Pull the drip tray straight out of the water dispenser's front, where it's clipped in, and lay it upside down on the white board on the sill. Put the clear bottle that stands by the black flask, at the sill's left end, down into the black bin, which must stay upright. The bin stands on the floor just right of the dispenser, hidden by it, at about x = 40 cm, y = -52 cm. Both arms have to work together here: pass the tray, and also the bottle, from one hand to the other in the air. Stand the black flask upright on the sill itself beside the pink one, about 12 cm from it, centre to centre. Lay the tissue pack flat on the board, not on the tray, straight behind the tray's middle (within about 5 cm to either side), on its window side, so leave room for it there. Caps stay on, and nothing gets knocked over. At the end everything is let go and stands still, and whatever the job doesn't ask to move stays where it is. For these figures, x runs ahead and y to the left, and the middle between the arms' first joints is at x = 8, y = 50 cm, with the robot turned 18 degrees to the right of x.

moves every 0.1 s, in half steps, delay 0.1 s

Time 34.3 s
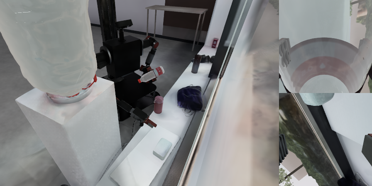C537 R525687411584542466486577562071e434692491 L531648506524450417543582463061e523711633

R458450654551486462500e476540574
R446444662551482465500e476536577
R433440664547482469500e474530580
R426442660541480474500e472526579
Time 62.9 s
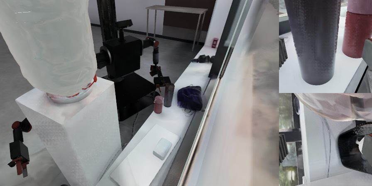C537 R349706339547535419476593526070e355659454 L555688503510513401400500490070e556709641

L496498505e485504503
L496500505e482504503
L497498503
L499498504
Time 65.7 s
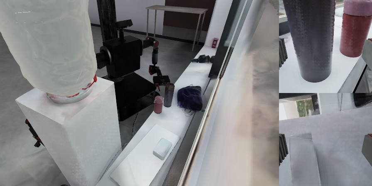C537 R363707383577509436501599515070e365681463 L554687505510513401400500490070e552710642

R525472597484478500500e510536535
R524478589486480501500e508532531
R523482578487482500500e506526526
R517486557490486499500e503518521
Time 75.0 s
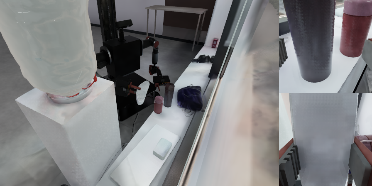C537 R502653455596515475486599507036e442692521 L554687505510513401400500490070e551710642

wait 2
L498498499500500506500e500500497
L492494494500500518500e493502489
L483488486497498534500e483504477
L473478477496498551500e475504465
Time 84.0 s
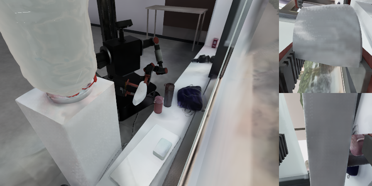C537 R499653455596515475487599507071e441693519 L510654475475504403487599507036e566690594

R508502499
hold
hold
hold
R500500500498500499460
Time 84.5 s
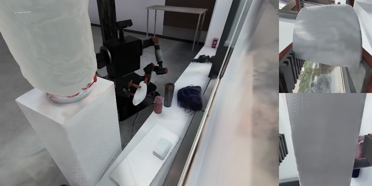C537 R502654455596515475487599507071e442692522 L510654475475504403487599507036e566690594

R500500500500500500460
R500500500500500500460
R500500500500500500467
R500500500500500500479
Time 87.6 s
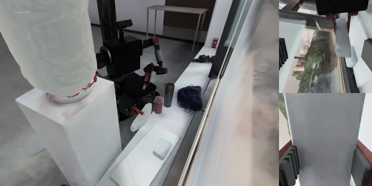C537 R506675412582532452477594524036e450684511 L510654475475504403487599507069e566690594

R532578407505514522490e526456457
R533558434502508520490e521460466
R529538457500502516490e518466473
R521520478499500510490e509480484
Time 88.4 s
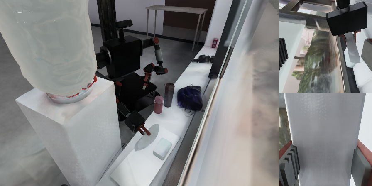C537 R515692392569548446462588529036e456673501 L510654475475504403487599507069e566690594

hold
R498504499
R500508500
R500514500
R500520500
R500522500e486520498
R500522500e483522499
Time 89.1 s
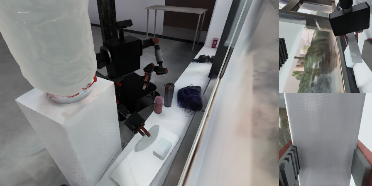C537 R515695392569547446462588529036e455675501 L510654475475504403487599507069e566690594

R498518499
R499516502
R500510500
R500506500
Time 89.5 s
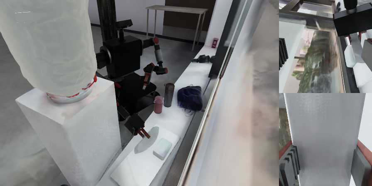C537 R515699392570547446463588529036e453678501 L510654475475504403487599507069e566690594

R500504500500500500522
R500502500500500500522
R500500500500500500515
hold
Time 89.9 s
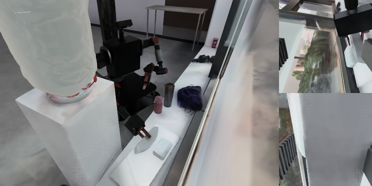C537 R515699392570547446463588529055e453678501 L510654475475504403487599507069e566690594

hold
hold
hold
R497500503
R493500505
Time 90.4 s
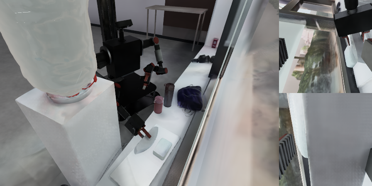C537 R515699392570547446463588529057e453678502 L510654475475504403487599507069e566690594

R489502509
R484502513
R483502514
R483502514
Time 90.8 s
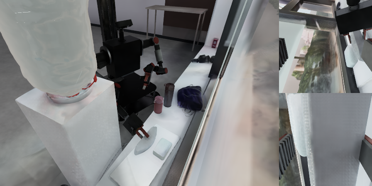C537 R512700394569547446463588529057e452679503 L510654475475504403487599507069e566690594

R483502514
R483504514
R483500514500500500514
R483494514500500500514
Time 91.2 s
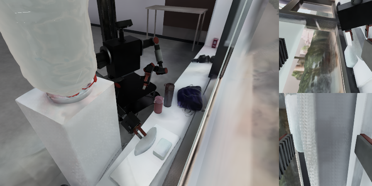C537 R508700397569547446463588529060e452681506 L510654475475504403487599507069e566690594

R485488514500500500506
R485482514e492510503
R484480513e493510502
R482484511
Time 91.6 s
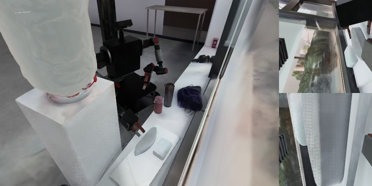C537 R505697400570547446463588529070e451682508 L510654475475504403487599507069e566690594

R484482513
R484480513
R492488506
R492488506
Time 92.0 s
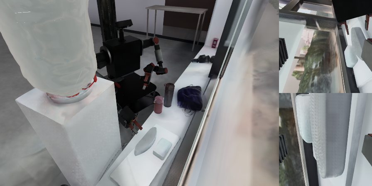C537 R501693402569547445463588529070e451682509 L510654475475504403487599507069e566690594

R485484511
R489486509
R493490505e493510496
R497496503e491510495
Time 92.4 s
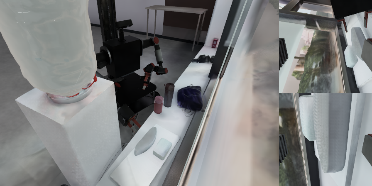C537 R499690404569547446463588529070e451682510 L510654475475504403487599507069e566690594

hold
hold
hold
hold
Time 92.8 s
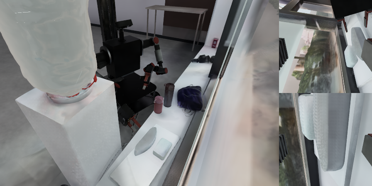C537 R499690404569547446462588529070e450683509 L510654475475504403487599507069e566690594

hold
hold
hold
hold
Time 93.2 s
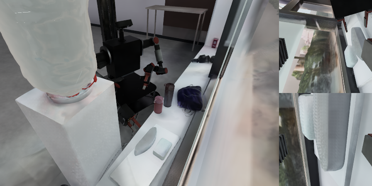C537 R499690404569547446462588529070e450683509 L510654475475504403487599507069e566690594

hold
hold
hold
hold
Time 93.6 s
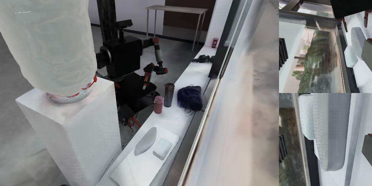C537 R499690404569547446462588529070e450683509 L510654475475504403487599507069e566690594

hold
hold
hold
hold
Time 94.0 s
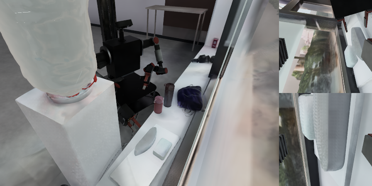C537 R499690404569547446462588529070e450683509 L510654475475504403487599507069e566690594

done
